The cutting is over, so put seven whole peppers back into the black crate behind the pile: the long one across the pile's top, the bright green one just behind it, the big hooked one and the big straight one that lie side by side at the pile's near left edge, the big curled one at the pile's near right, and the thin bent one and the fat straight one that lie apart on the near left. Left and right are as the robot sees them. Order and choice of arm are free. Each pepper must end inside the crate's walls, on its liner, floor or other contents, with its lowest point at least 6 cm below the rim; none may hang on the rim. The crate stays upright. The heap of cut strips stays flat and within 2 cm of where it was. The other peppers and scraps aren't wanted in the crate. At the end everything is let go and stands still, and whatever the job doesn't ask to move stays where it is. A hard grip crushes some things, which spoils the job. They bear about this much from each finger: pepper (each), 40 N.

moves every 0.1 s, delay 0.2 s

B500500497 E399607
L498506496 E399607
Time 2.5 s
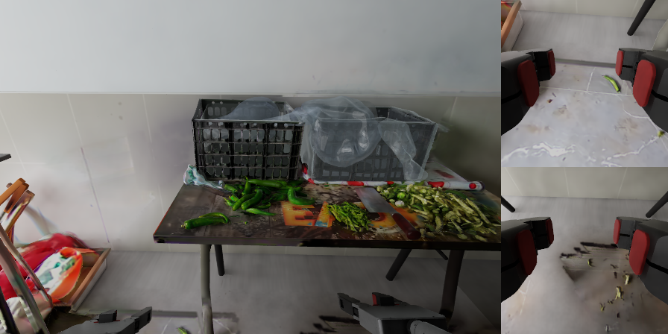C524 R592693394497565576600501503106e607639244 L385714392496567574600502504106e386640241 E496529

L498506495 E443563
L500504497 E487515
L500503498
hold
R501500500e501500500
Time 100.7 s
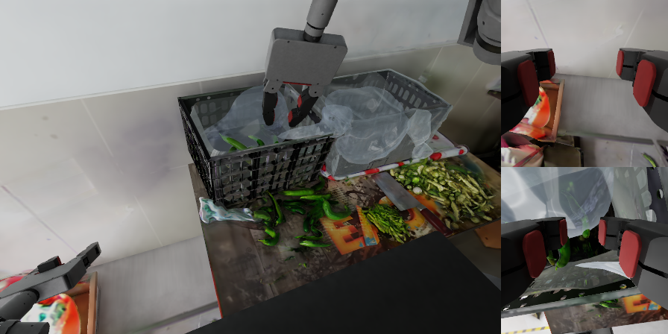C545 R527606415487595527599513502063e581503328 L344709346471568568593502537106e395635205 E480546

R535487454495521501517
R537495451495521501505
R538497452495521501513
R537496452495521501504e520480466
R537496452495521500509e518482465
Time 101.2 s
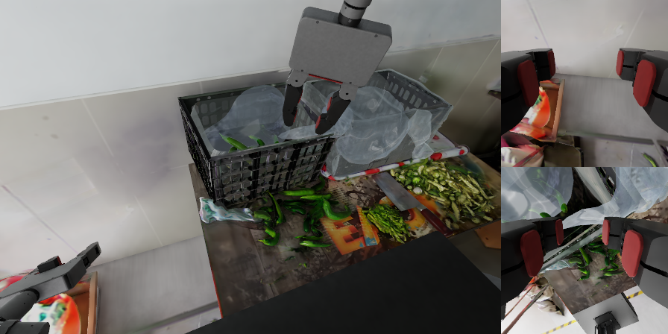C545 R546599390494597522593514466066e595489314 L344709347471568568593502537106e395635205 E480546

R538504454494522501506
R539512458494523501508
R537529470494523501507
R533542480495522501508
R529551490495520501506
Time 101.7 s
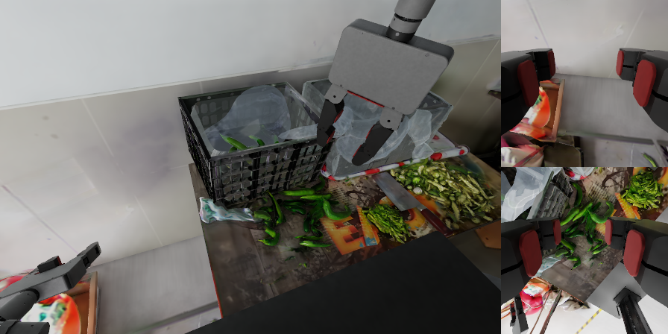C545 R565605368499599513571510431092e605484302 L344708347472568568593502537106e395635205 E480546

R524554497495518500507
R523556500495517500506
R524557501496517500507
R520557500496515500500
R516555500497512500506
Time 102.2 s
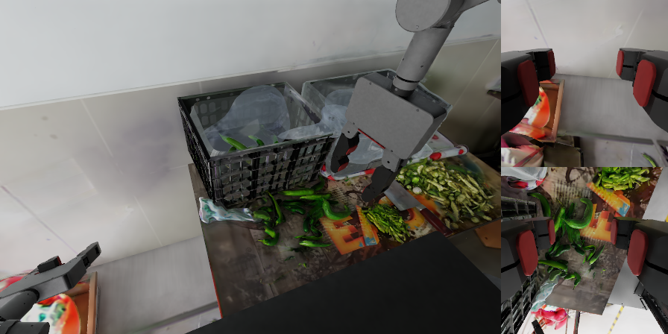C545 R578634365500600504544504410100e606488309 L344708347471568568593502537106e395635205 E480546

R510547501499506500509
R505540502
R502527502
R501517502
R501508502
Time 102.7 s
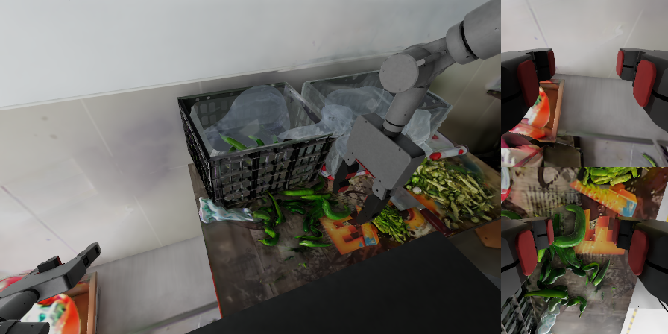C545 R582657364499600501534501406106e604495321 L344708347471568568593502537106e395635205 E480546

R501502502
R501500502
R501499502
R501499503
R501499503
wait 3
R501503502500500500495
R502507503500500500495
R502508503500501500495
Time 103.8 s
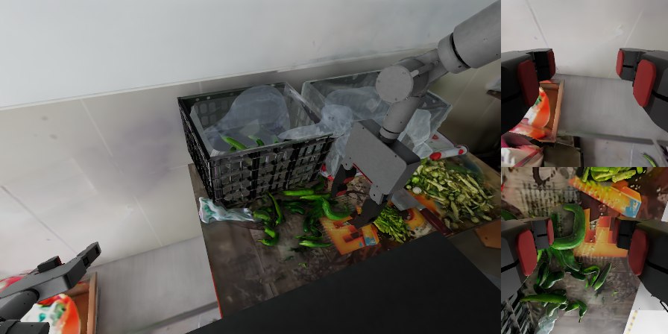C545 R582660364499600501534501406092e602498323 L344708347471568568593502537106e395635205 E480546

R502508504500501500495
R501509503499501500495
R501509502499500500495
R501509501500500500495
R500510500500500500495
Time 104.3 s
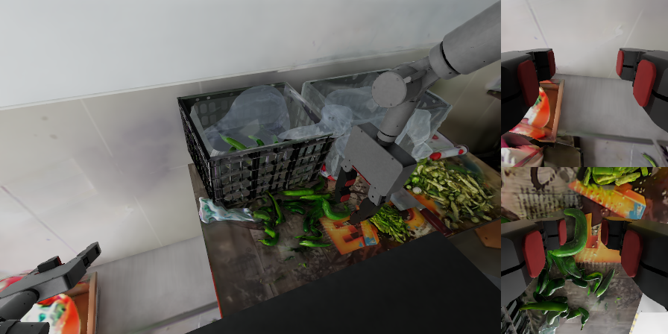C545 R584664366500600500533500406092e602500326 L344708347471568568593502537106e395635205 E480546

R500509500
R500509500500500500495
R500507501500500500495
R500506500500500500495
R500506500500500500495
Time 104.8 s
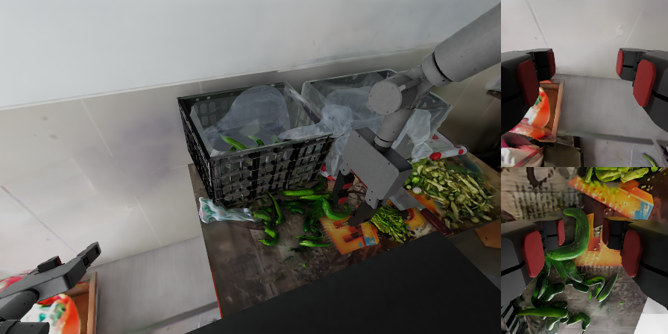C545 R583668366499600500533500406084e601503329 L344708347471568568593502537106e395635205 E480546

R500505500500500500495
R500505500500500500495
R500505500500500500514
R500503500500500500495
hold
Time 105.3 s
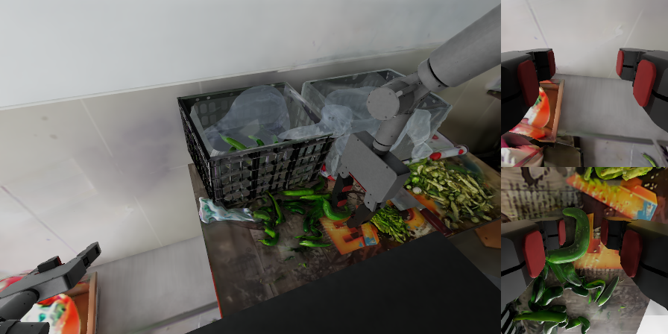C545 R583671366499600500533500406032e600504330 L344708347471568568593502537106e395635205 E480546

R500501500500500500495
R500501500500500500495
R500501500500500500495
R500501500500500500495
R500502500500500500495
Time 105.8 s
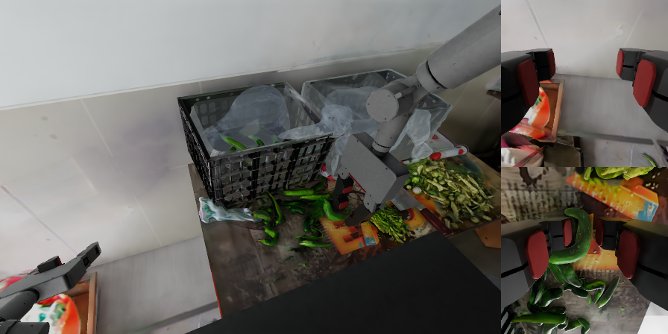C545 R583672366499600500533500406060e600505330 L344708347471568568593502537106e395635205 E480546

R500504500500500500495
R500504500500500500495
R500504500500500500495
R500503500500500500495
R500502500500500500495
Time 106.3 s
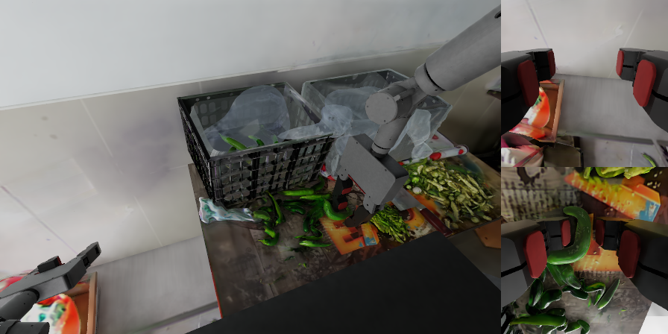C545 R583673366499600500533500406031e599505331 L344708347471568568593502537106e395635205 E480546

R500500500500500500495
R500500499500500500495
R500497500500500500495
R500495500500500500495
R500492500500500500495
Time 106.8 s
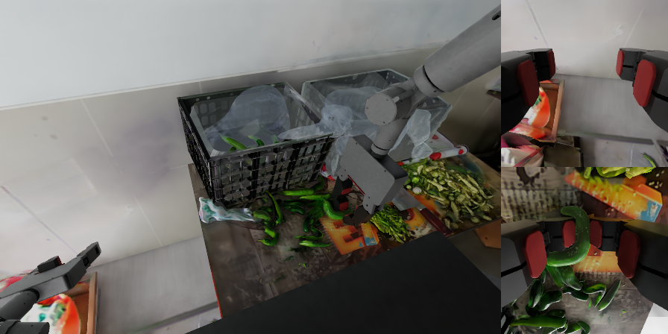C545 R583674366499600500533501406023e599505331 L344708347471568568593502537106e395635205 E480546

R500491500500500500495
R500491500
R500490500
R500494500
R500498500500500500509
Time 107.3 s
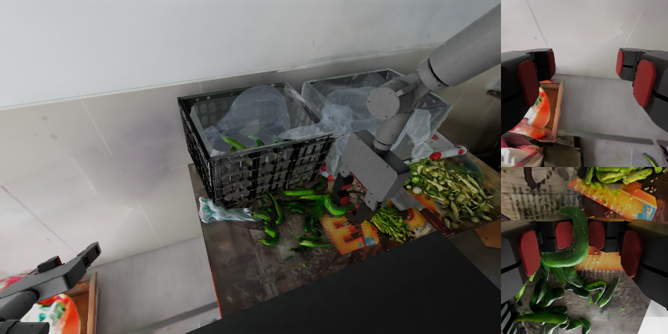C545 R584669367500600501533501406002e600504329 L344708347471568568593502537106e395635205 E480546

hold
hold
hold
R500493500
R500486500
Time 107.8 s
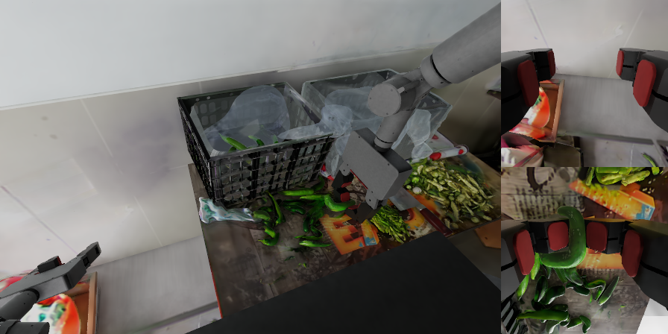C545 R584668367500600501533501405002e601502328 L344708347471568568593502537106e395635205 E480546

R499474501
R499464500
R494453501502495500500
R490446502503490500500
R485443503504485499500
